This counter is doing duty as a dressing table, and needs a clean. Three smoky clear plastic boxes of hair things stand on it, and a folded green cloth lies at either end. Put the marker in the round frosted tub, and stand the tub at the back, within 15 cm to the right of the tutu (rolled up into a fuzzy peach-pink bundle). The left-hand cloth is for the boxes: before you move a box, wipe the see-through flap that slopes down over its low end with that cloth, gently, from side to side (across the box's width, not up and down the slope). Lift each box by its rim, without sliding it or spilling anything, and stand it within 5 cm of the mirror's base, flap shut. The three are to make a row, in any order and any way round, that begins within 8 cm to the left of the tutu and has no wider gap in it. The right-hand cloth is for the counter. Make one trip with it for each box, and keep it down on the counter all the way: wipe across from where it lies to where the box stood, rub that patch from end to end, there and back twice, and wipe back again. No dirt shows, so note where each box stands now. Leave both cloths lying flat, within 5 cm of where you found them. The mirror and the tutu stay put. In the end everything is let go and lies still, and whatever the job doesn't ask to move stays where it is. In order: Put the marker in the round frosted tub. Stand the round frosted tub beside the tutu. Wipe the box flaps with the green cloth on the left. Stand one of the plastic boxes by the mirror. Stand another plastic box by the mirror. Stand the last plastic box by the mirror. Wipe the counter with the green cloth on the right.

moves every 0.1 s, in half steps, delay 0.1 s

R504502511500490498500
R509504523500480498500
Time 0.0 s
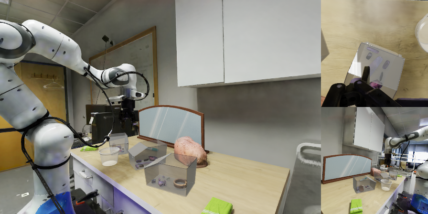C503 R455542466498600494428502570088e375455384

R518506559495454495490
R529506592493432493490
R538504627489414494484
R545504648485404495492
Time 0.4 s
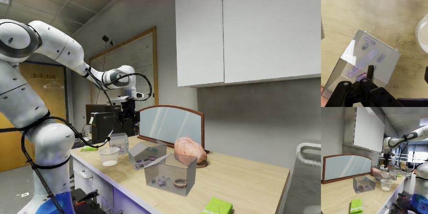C503 R456543474502600494415505552077e379454387

R550506663481400498485
R553510669481398498492
R556520672479398498486
R556530672479400498493
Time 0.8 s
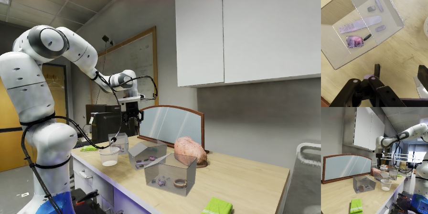C503 R460545498509599489400509498061e393451405

R555544668479404498486
R552556665480408500491
R550570653482416500483
R546580644482422500490
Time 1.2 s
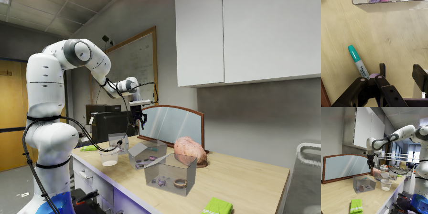C503 R465552518515598486410508457045e404454423

R541588628484434501492
R535590617486442501500
R528574594488456502500
R524556575492468502500
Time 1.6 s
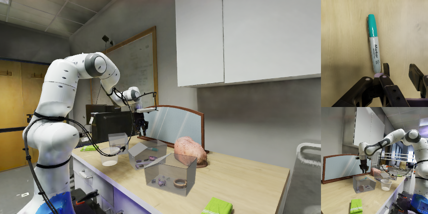C503 R468568535519597483431501428036e413462440

R519528551496480501500
R517506535500488498500
R515492523500492498500
R511488516500494498500
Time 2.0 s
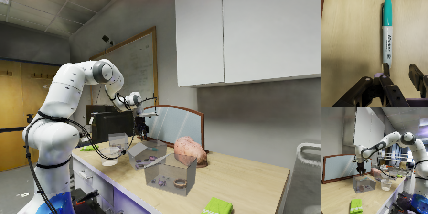C503 R469573540519597483435499424036e416466446

R511488514500494498500
R508490511
R508494509
R505498503
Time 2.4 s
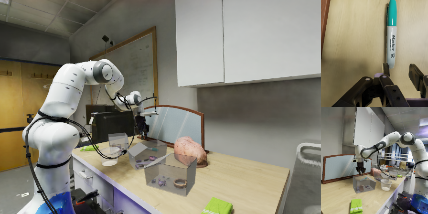C503 R471571542520597484437500422036e416467447

R502500500
hold
hold
hold
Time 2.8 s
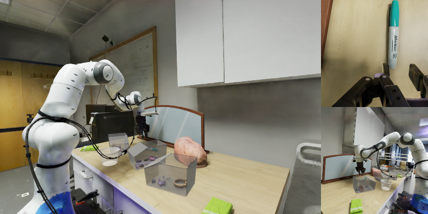C503 R471571542520597483438499422036e416467447

hold
R503506504502500498500
R506512509505498497500
R511540504505498497500
R516568501506498499500
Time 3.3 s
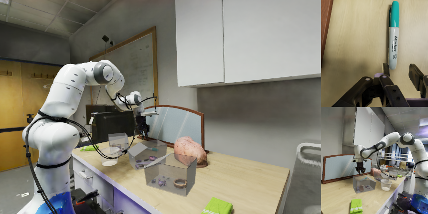C503 R471572542521596483438500421036e417468448

R516586490
R518594480502502500500
R516576478
R510556480
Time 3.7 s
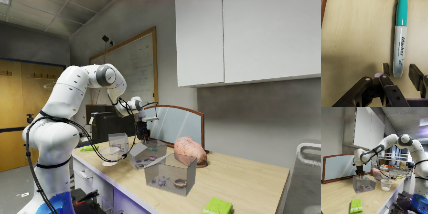C503 R473584541521596482440498420036e419470450

R505534485504506499500
R501518487504506499500
R502508491506506499500
R502506491506506499500
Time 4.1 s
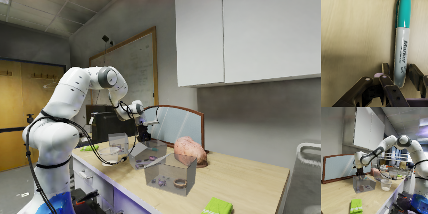C503 R474588540520596482440497420036e420472452

R502504491506506499486
R503506493506506499486
R502506491506506499467
R500504492504504499477
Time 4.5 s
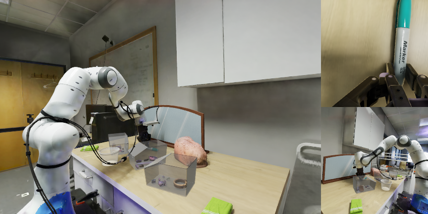C503 R474589540520596482439498421022e420472452

R498500490502504500478
R495496487500502500481
R490476484498502502481
R488456480496504503481
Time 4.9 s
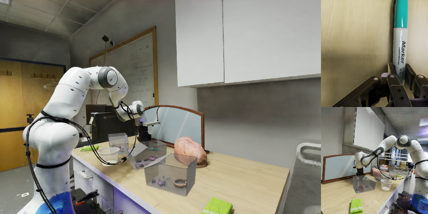C503 R474589540520596483438499421019e420471451

R478416474498502509490
R467380470499502515490
R447346462501496522490
R435326454504490530490
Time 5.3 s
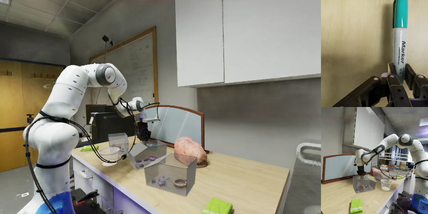C503 R472577537516597482436497423019e418467446

R419322445508484537490
R409324437513480542490
R394344420516474550490
R381362408521470553490
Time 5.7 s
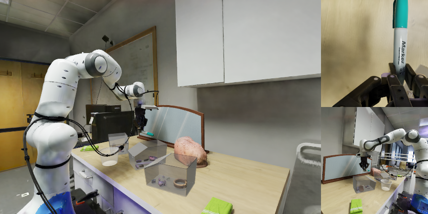C503 R462551531499599489443490419019e411458433

R371394390524468558490
R367416378529464559490
R366446364531464559490
R366464358533464559490
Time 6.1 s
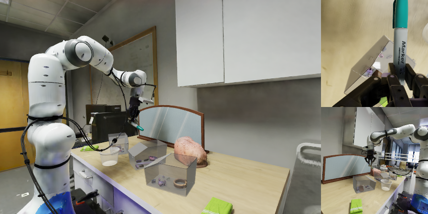C503 R445537516471596498459485410019e402453417

R368482356536466558490
R370492357538468555490
R378508366539472551490
R386518372538476547490
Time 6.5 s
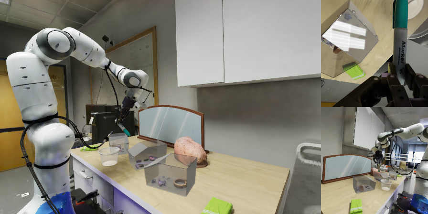C503 R430536498448585503474488404019e394451405

R407526397532482536490
R426528419526488529490
R448514454520492518490
R465498479515494511490
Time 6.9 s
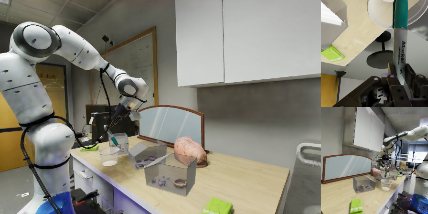C503 R418543481432573508483495402019e387451395

R478484494513496505490
R486480503511496504490
R489478504511496504490
R489480504511496504490
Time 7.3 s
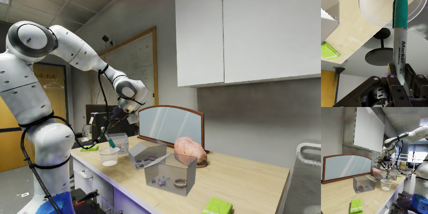C503 R417543480432573509484496401019e386452393

R490484502509498504490
R494488499505498503490
R496494499
hold
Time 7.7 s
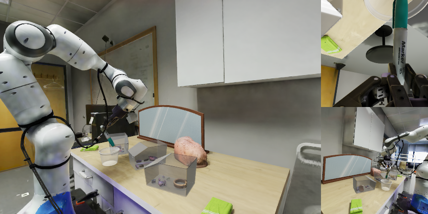C503 R415541480431571510485500401019e385452392

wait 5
R505508503502502500490
R509516506
R512538510504502497490
R515560511503502495490
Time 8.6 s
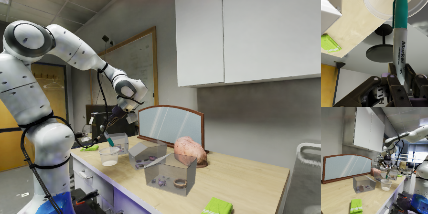C503 R415542480430571511485500401019e385452392

R513582512
R508594511
R504596507
R499594506498500500490
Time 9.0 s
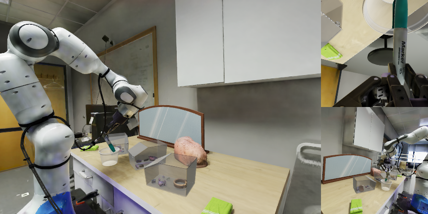C503 R417551480431571512484502401019e387451395

R497576505
R495558505498498500490
R495536507
R498522509
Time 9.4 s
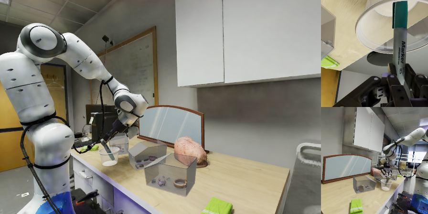C503 R416562479429570512484500401019e391451399

R500514510499498496514
R500512510
R498512509497496496521
R495512507498496498514
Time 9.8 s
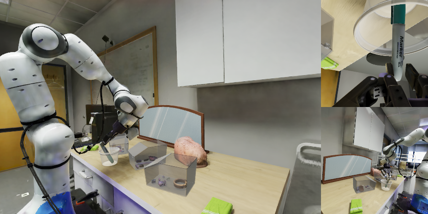C503 R416562479429570512484500401030e392451399

R498498500496496499506
R503484495496496499500
R523458493489500494500
R543432491481506490500
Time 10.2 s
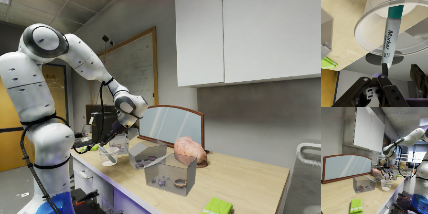C503 R415562479429570511485500401040e392451399

R569422498467524476492
R587422505455540462492
R588438510445554452494
R581456516442564445500
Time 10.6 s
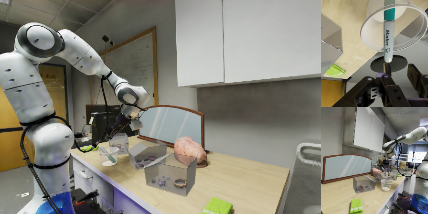C503 R426552480440580508469486406032e388451397

R574478523443572440500
R571492526447576440500
R563506526453576442500
R558516523460576443500
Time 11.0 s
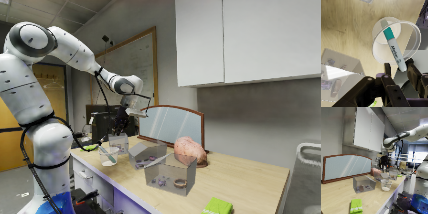C503 R434550483463593502438477425032e383452396

R540520516468564455500
R524522509477550466500
R517518503485532479500
R516512499491520486500
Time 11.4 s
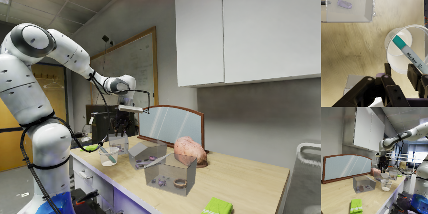C503 R437553486482598494415481451032e380452398

R518506498496512489500
R518502498496508491500
R516502499496506491500
R514502499496504491500
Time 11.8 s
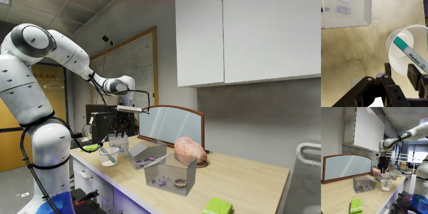C503 R438554486483598494413482454032e380452399

R511502502496504493500
R504502501
R502500502
hold
